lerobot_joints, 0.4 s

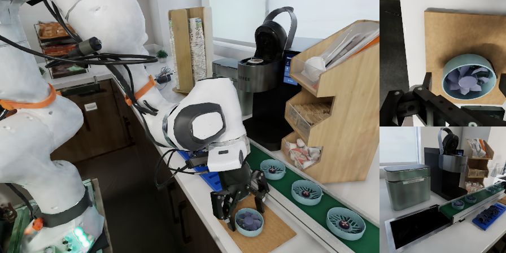R joints -48 2 10 -149 -46 158 96, 363 -303 20, -1 -34 -94, 100 -4 0, 83. Camera 95 -566 488, 41 77 -48, 85 -52 -10
{"j1.pos": -48.1, "j2.pos": 1.9, "j3.pos": 9.8, "j4.pos": -149.0, "j5.pos": -46.2, "j6.pos": 158.3, "j7.pos": 95.6, "grip.pos": 99}

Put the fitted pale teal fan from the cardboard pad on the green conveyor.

{"j1.pos": -48.1, "j2.pos": 2.6, "j3.pos": 9.8, "j4.pos": -148.3, "j5.pos": -46.5, "j6.pos": 157.5, "j7.pos": 96.0, "grip.pos": 50}
